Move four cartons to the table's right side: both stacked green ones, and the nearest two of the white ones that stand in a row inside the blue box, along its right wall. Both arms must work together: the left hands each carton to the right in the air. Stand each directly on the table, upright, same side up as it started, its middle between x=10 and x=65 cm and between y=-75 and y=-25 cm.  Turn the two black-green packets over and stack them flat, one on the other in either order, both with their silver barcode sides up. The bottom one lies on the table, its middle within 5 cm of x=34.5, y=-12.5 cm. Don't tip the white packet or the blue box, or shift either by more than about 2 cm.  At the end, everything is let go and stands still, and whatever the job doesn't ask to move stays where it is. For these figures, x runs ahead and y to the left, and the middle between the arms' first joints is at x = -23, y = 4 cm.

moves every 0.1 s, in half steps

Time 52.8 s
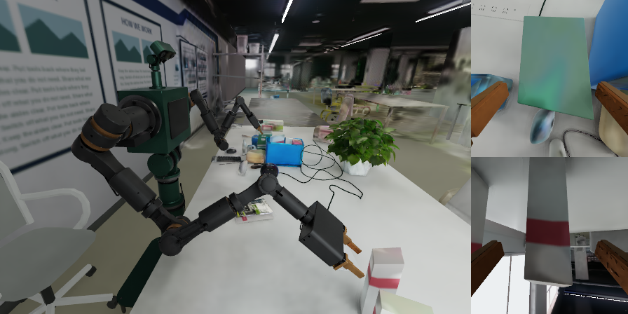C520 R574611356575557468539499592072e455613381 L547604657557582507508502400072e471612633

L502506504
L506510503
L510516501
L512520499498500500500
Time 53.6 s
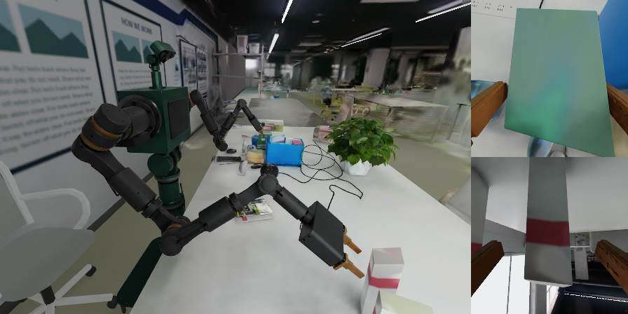C520 R574611356575557468539499592072e455613381 L550610658557582505508501400072e470614632

L508514499498502500500
L508514497
L504508500498500500494
L500502500500500500494
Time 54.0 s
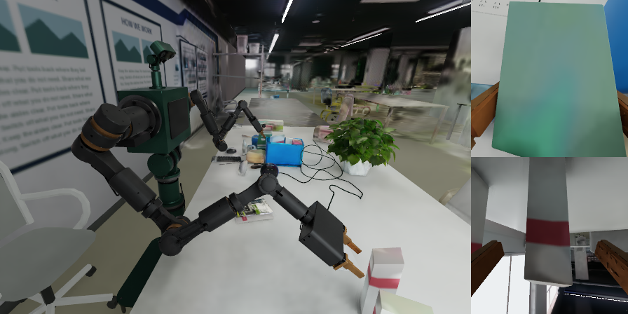C520 R574611356575557468539499592072e455613381 L552612658557582504507500400069e469614632

L500500500500500500487
L500502498500500500487
L500500498500500500487
L500500500500502500494
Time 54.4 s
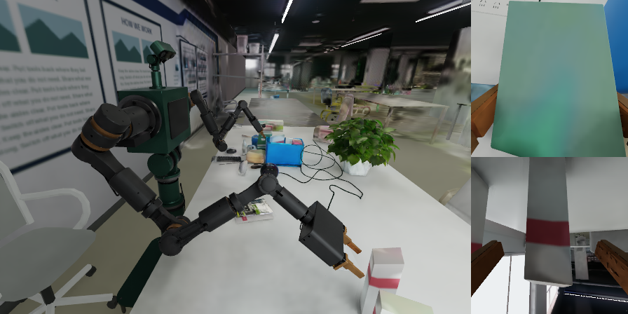C520 R574611356575557468539499592072e455613381 L552612658557582504507500400066e469614631

L500500500500502500494
L500496500500500500494
L500490500500500500504
L500482500
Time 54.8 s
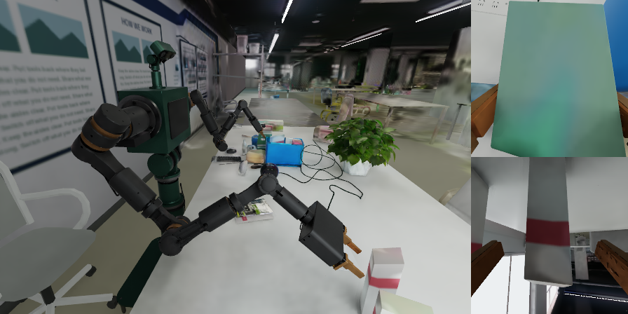C520 R574611356575557468539499592072e455613381 L551611657556582503506499400066e470613632

L500474500
L500470500
L502470502
L502482502
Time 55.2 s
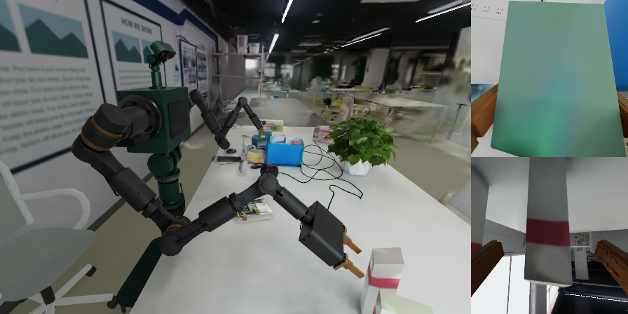C520 R574611356575557468539499592072e455613381 L551606657556583503506499400066e473611633

L500494500
hold
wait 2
L506486495e512492501
L518446482498498500500e544466501
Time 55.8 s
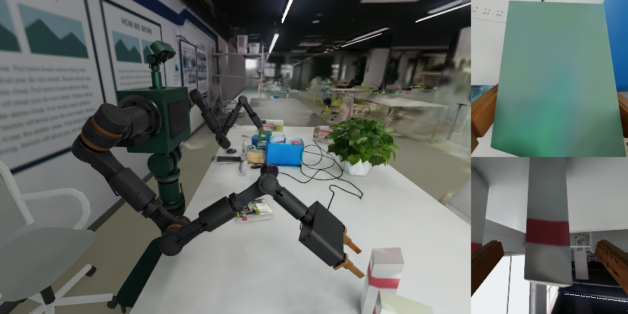C520 R574611356575557468539499592072e455613381 L552603656556583503507499400066e477608633

L529396469e581432504
L529360467500496498500e597406506
L517350472502494498500e593394507
L504368481502492496500e573402507
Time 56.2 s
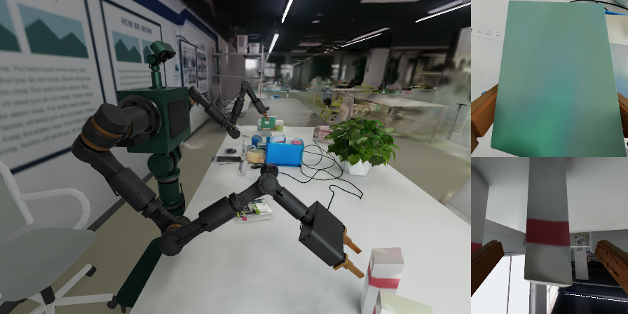C520 R574611356575557468539499592072e455613381 L556579650556583504510499400066e492593634

L499410492502494496500e543434506
L500462498e516472502
L500492500
hold
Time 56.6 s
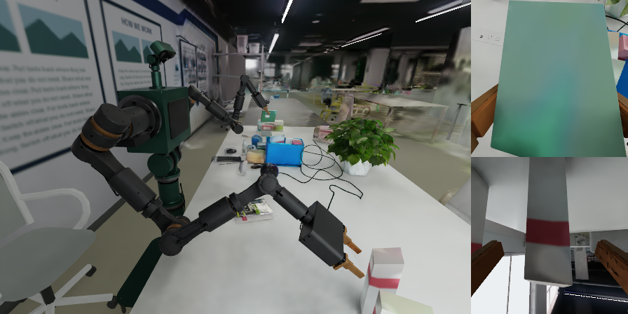C520 R574611356575557468539499592072e455613381 L556568649557582506512499401066e498584635

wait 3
L509498487502506500500e502498498
L527498449504520500500e507498487
L550496398506536497500e513496474
L562496343508554495500e520496462
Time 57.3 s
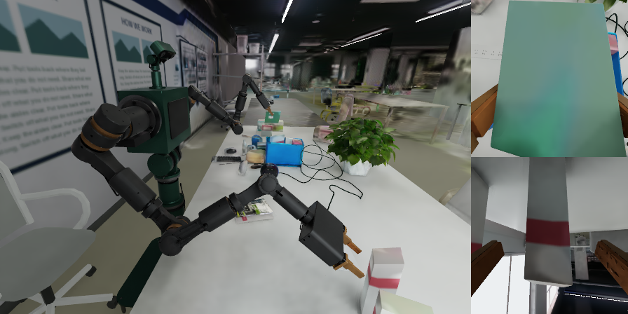C520 R574611356575557468539499592072e455613381 L563568634559581498493503400066e500584631

L559498295508568495500e525494451
L543502252506578495500e528490443
L511506219506584495500e527488435
L471512201504588498500e529484429
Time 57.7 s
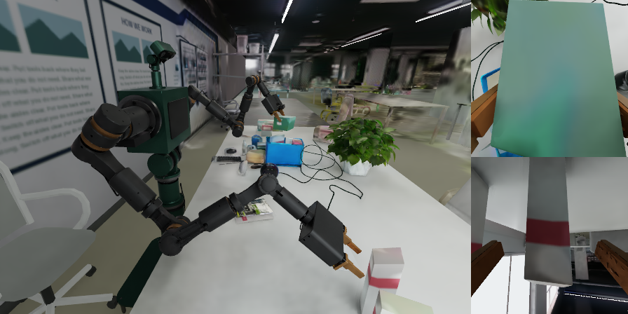C520 R574611356575557468539499592072e455613381 L569569579551580468438508422066e505582619

L429518202502590500500e526482423
L389522220502588504500e522480421
L358526249501582506500e518478424
L342528289501572508500e513480430
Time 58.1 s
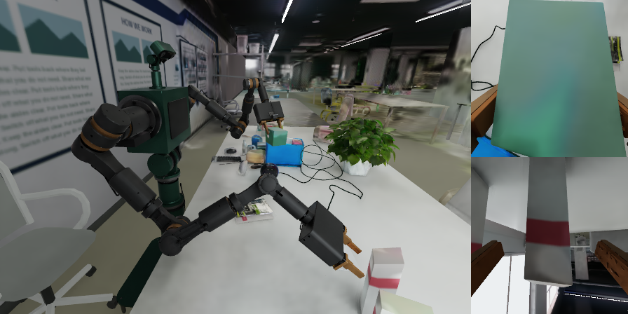C520 R574611356575557468539499592072e455613381 L548573527524581446406506467066e509578605

L342530335503562508500e510482437
L361526378503552508500e505484447
L393520420501538508500e502490460
L437512456500520504500e502494478
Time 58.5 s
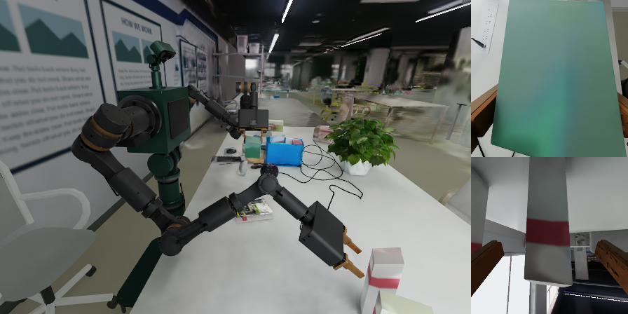C520 R574611356575557468539499592072e455613381 L518579499496582443400500507066e511575594

L476504484500506500500e501496492
L496500498
hold
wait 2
R501498510502498502500e502498504
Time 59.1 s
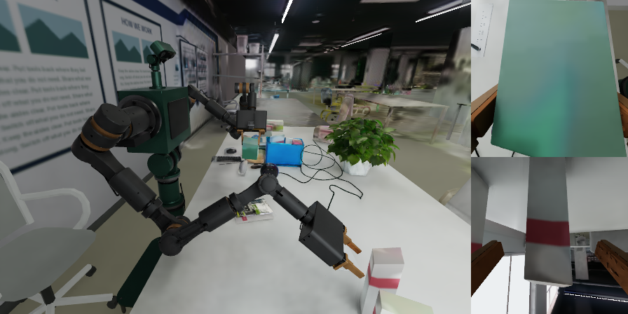C520 R573611356575558468539500592072e455612382 L516579498495582443400500509066e511575593

R502500538507492505500e511496511
R504498576513482509500e518494522
R506492616517472510500e528490535
R502482653519462512500e535484545
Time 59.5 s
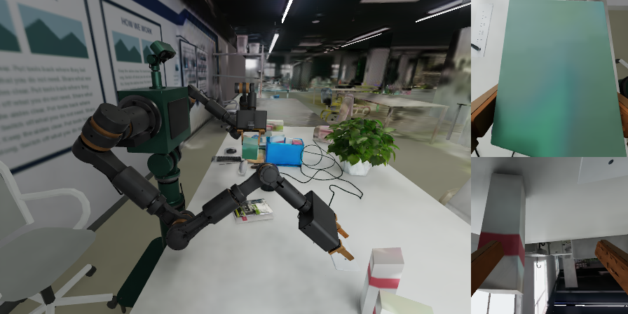C520 R574611375574566487524493597072e459611387 L516579498495582443400500509066e511575593

R491472684520452516500e542480552
R475456708518440514500e544474560
R456438722515430511500e543470566
R433424724513422507500e543466568
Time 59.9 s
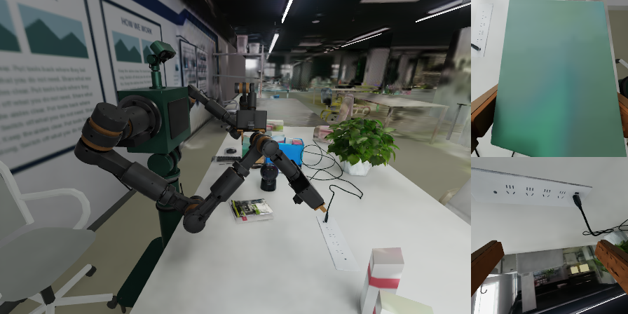C520 R568604414564573523485483597072e467606398 L516579498495582443400500509066e511575593

R410412716510416501500e541462568
R388408699506412497500e537460569
R373410672501412492500e533458567
R368416640499416486500e527460564
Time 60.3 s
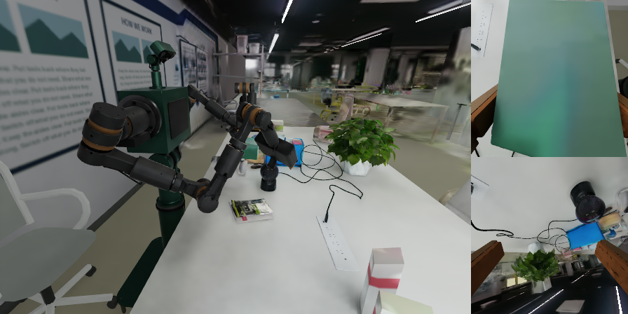C520 R541584460532571563424481562072e475597413 L516579498495582443400500509066e511575593

R371426610496422482500e520462558
R384440582496430482500e515466551
R405454556496444482500e512472541
R429468535497460486500e507478529
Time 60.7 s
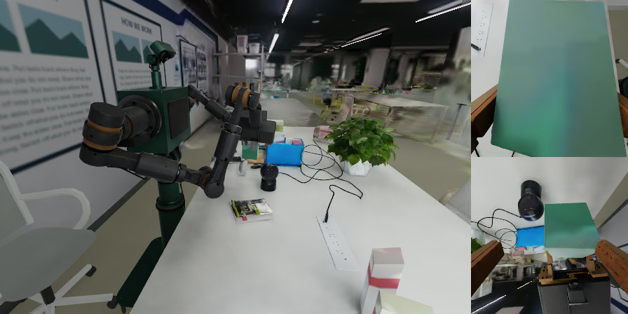C520 R518572476509571570402493520072e478591423 L516579498495582443400500509066e511575593

R458482518497476492500e504486518
R487492507500490496500e503494508
hold
hold
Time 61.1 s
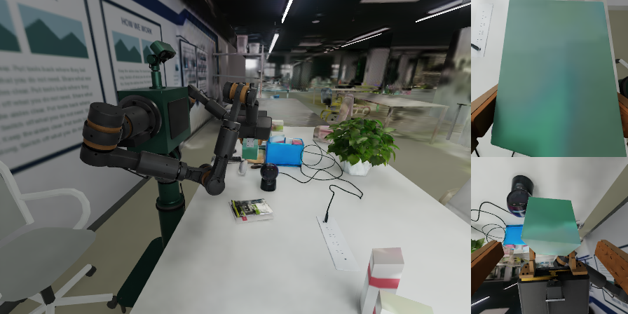C520 R515571477505571570401496512072e479590425 L516579498495582443400500509066e511575593

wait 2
R498506502
R498510504
R499514508500502496500
R499518512
R497520514
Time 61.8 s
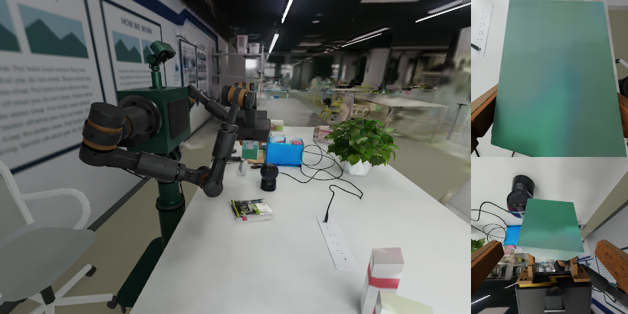C520 R514574479507571570401498513072e477592425 L516579498495582443400500509066e511575593

R500518516
R499514514
R497512510
R497510508
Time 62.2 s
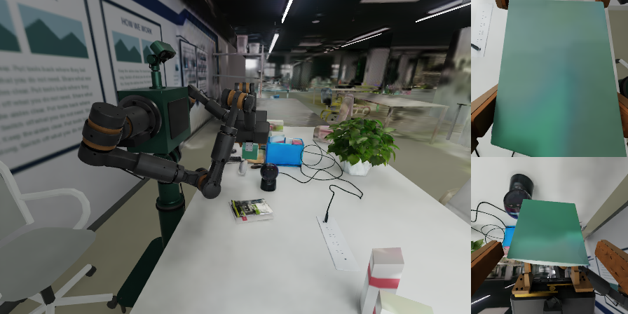C520 R514576482507571570401498513072e475594426 L516579498495582443400500509066e511575593

R497508508 Le497506490
R497508510 Le497506490
R499512512
R501514514
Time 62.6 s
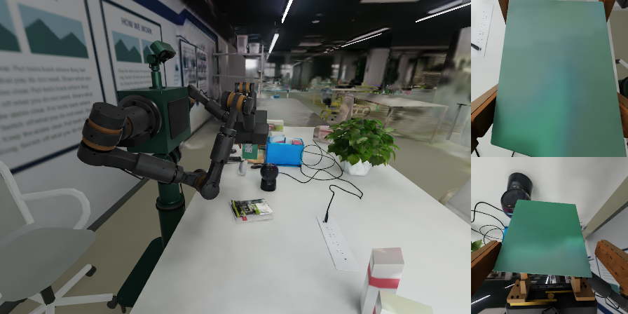C520 R514578484508571570401498513072e473596427 L516579498495582443400500508066e511575592

R502516516
R502516516
R501516514
R501516514
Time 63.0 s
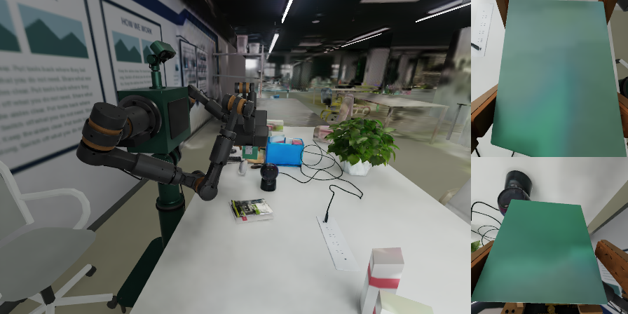C520 R514582487508571570401498513072e471598428 L516579498495582443400500508066e510575592

R502516516
R502516516
R502516516
R501510508500500498494
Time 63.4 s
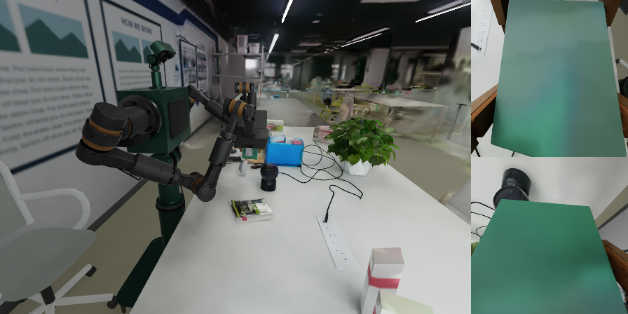C520 R515585490508571570401498513070e470599429 L516579498495582443400500508066e510575592

R500504502500500498494
R500502500500500500487
R500500500500500500494
R500500500500500500487
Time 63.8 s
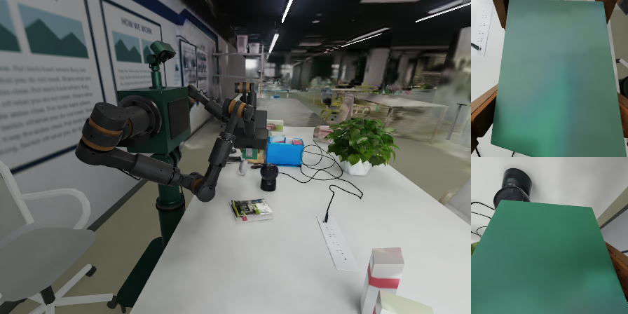C520 R515585491508571570401499513067e469599429 L516579498495582443400500508066e510575592

R500500500500500500494
R500500500500500500494
R500500500500500500494
R500500500500500500504
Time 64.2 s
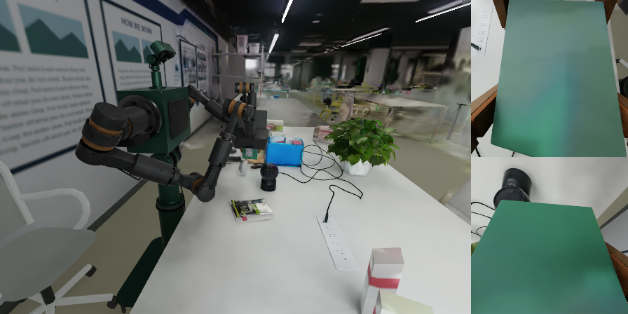C520 R515585491508571570401499513067e469599429 L516579498495582443400500508066e510575592

hold
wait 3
L500500500500500500514
L500500500500500500506
hold
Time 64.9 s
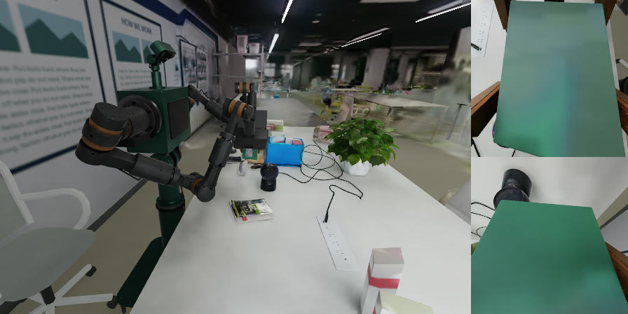C520 R515585490508571570401498513067e469599429 L516579498495582443400500508071e510575592

L500500500
R500496498 L500494504
R500494496 L501490506
R499490492 L501482510
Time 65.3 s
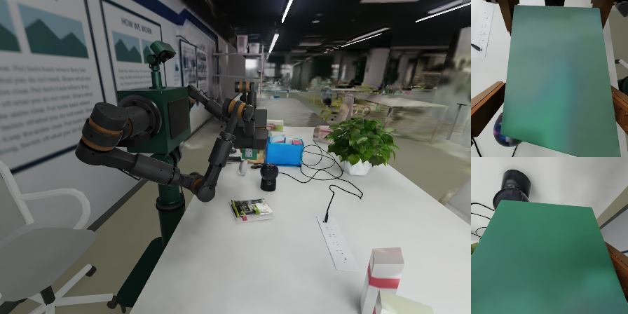C520 R514585490508571570401498513067e470599429 L516577499495582443400500509071e511575592

R499486490 L501478514
R499484488 L501476514
R501484488 L501476514
R501486488 L503476514
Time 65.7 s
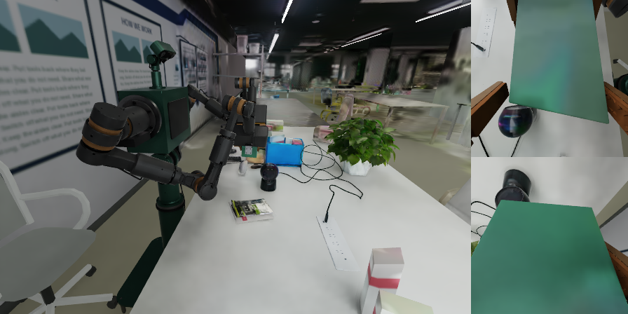C520 R514582488507571570401498512067e471597429 L516572501495582443400500509071e512572593

R499486490 L503476514e501492492
R499486490 L501476514e501494490
R499484488 L499474512
R499484488 L501476514
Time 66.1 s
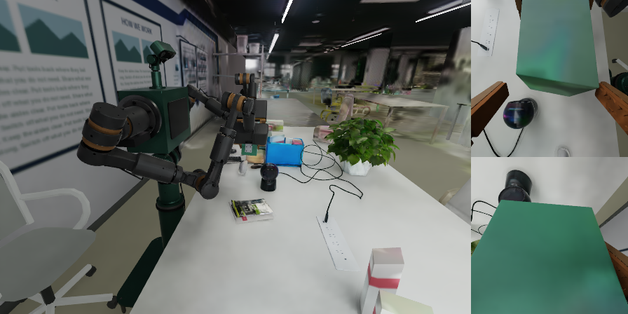C520 R514579486507571570401498512067e473596428 L516568505495582443400500509071e512570593

R499484488 L503476514
R499492494 L503486508
R502498498 L500496502e499500492
Le497504490
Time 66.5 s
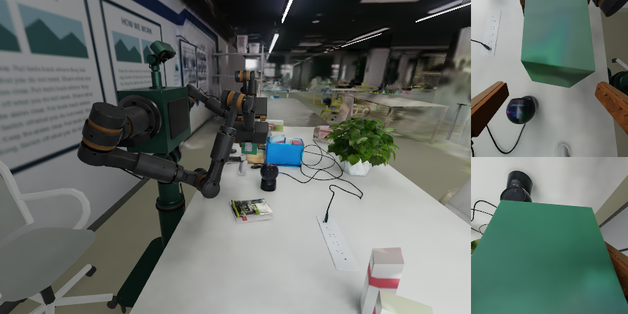C520 R514577484508571570401498512067e474595428 L517565506495582443400500508071e513568593

hold
hold
hold
R513508491502508504500e497508492
R552534460505532512500e489526467
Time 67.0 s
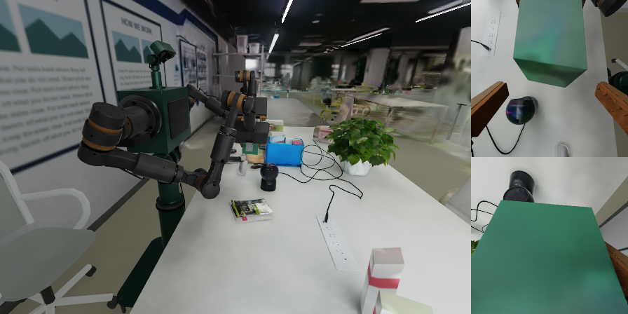C520 R517578483511570571402496519067e473597425 L517565506495582443400500509071e513568592

R602570413508562521500e475550436
R634608354511586525500e457568410
R641640290507604525500e436578390
R623660234500612520500e417578376
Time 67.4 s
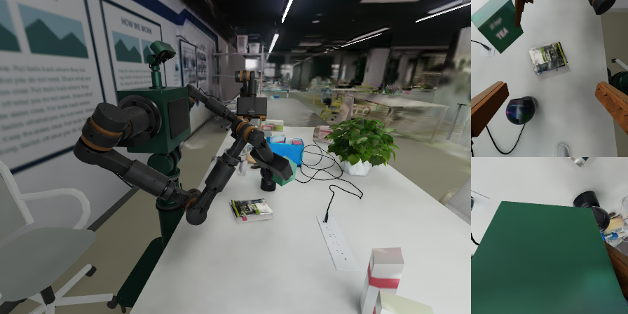C520 R542597455539569561429480568067e466608410 L517565506495582443400500509071e513568592

R561598331497564510500e446544425
R535596309495560507500e438536426
R535614219488588499500e407544397
R506584302488556503500e432528427
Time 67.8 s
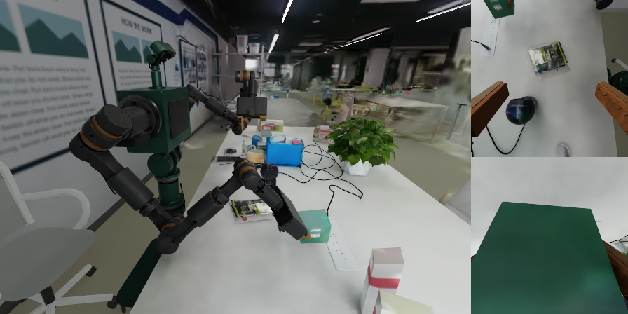C520 R554624400563574523486482597067e447619388 L517565506495582443400500509071e513568592

R488556326486544499500e439516438
R481552275479556492500e420514424
R462546283477550494500e420510426
R473522376485526495500e451504457
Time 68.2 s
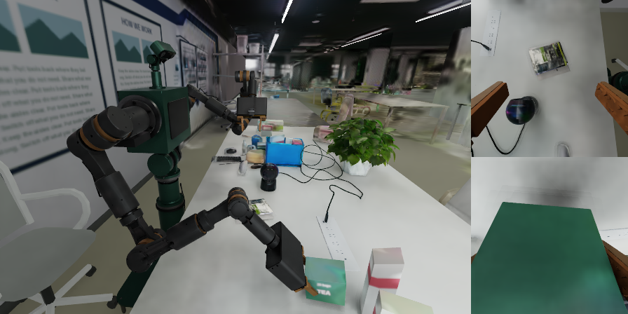C520 R549632360569572490519495598067e434621375 L517565506495582443400500509071e513568592

R489508455496508498500e482500484
R497502492
hold
hold
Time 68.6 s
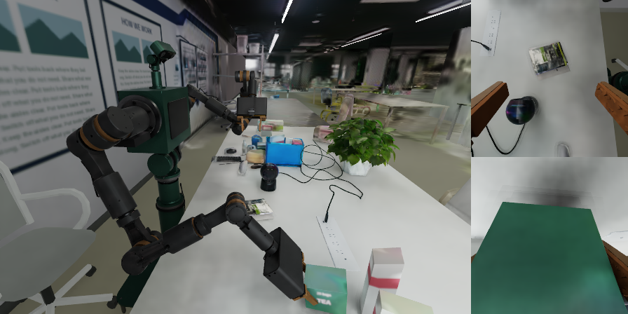C520 R549633357569571489521496598067e432621374 L517565506495582443400500509071e513568592

hold
R500504500
R500510500
R500516500
R500518500
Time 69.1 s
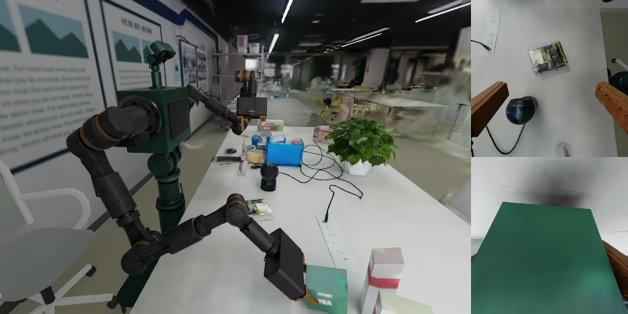C520 R549634357570571489520495598067e432622374 L517565506495582443400500509071e513568592

R498516502
R498514500
R500508500500500500514
R500502500500500500505
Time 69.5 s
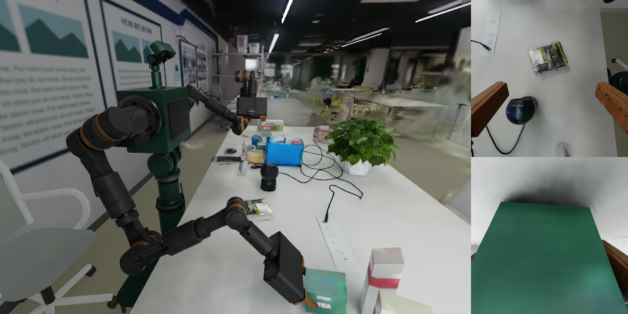C520 R549637358570571489521495598070e431622374 L517565506495582443400500509071e513568592

hold
hold
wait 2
R496498500
R494494501
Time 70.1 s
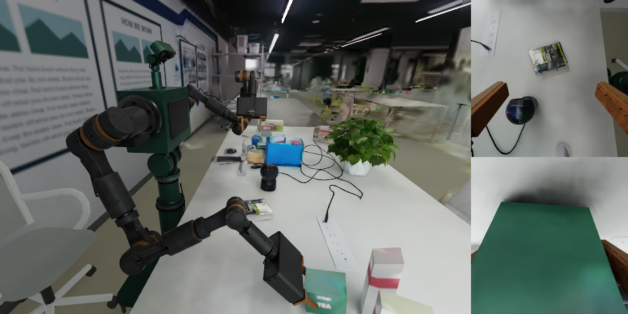C520 R549636358570571489520495598072e430622374 L517565506495582443400500509071e513568592

R490490503
R486486503
R484484502
R484484502
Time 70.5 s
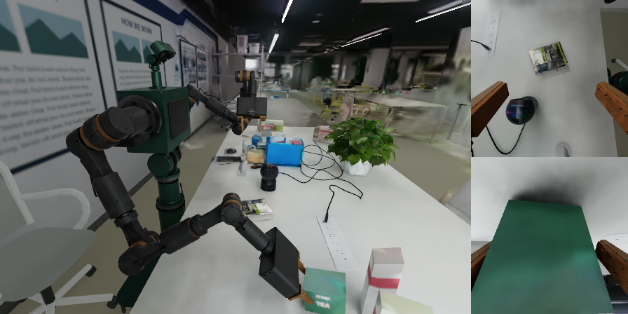C520 R546634359570571489520495598072e429623374 L517565506495582443400500509071e513568592

R484484502
R484484504
R482482504
R482482504
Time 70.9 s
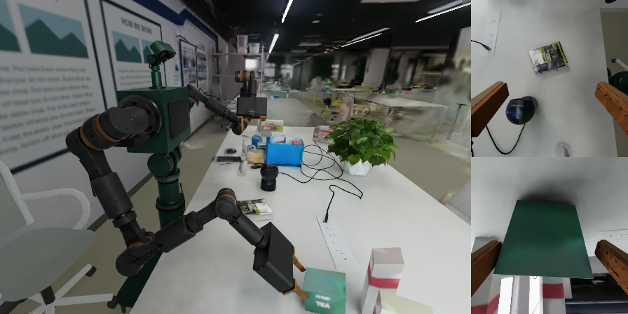C520 R542630359570571489520495598072e428623374 L517565506495582443400500509071e513568592

R482482502
R482482502
R482482502
R482482504
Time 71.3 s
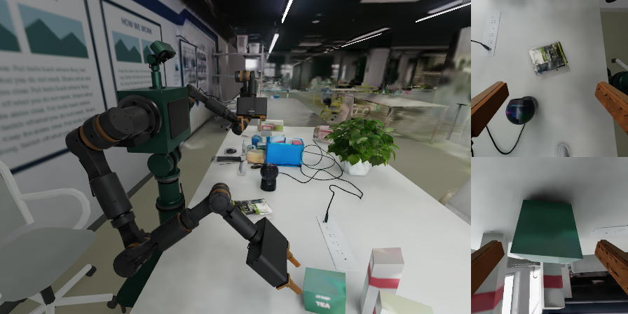C520 R539626360570571489520495598072e427623373 L517565506495582443400500509071e513568592

R482482504
R482482504
R482480502
R482480502
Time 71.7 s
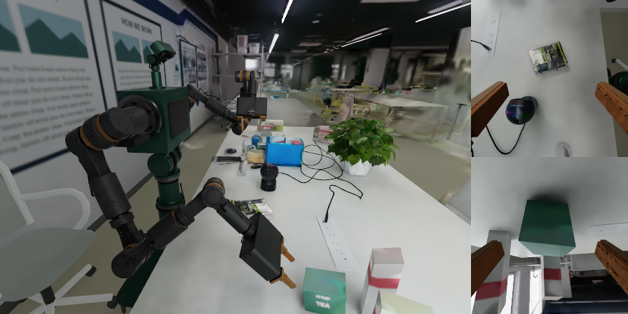C520 R535623361570571489520495598072e426623372 L517565506495582443400500509071e513568592

R484482502
R484482504
R482482504
R482482502
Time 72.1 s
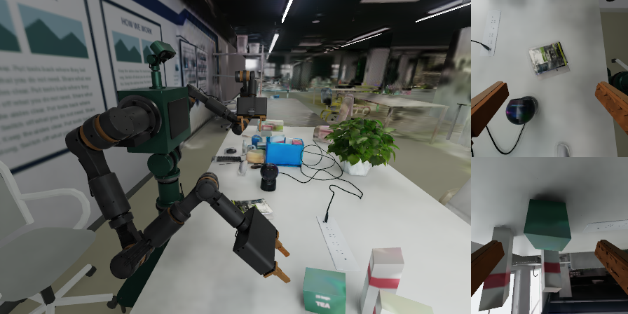C520 R531619361570571489520495598072e426622372 L517565506495582443400500509071e513568592

R490488501
R498496500
hold
hold
L511498507500496500500e500500504
